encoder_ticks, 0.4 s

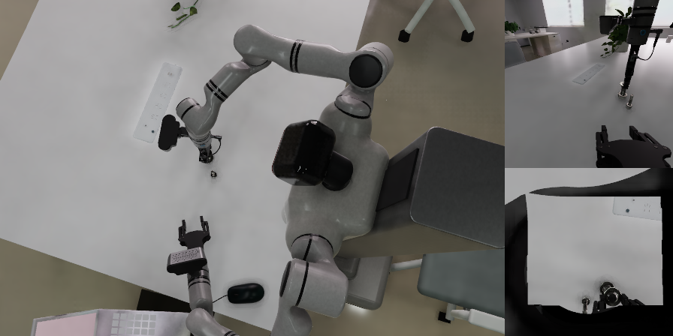R joints 76 102 -146 -58 -100 -72 229, 347 -62 73, 1 0 -100, 17 -98 0, 35. L joints 1 -84 120 79 57 42 -79, 310 162 94, 42 -72 -54, -86 -50 0, 47. Camera 107 224 1288, 7 -23 -97, -95 -31 0
2913,3205,385,1390,910,1231,4653,35,2062,1093,3409,2952,2692,2525,1146,47

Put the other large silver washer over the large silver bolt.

2903,3239,374,1438,899,1258,4630,24,2062,1093,3409,2952,2692,2525,1146,48
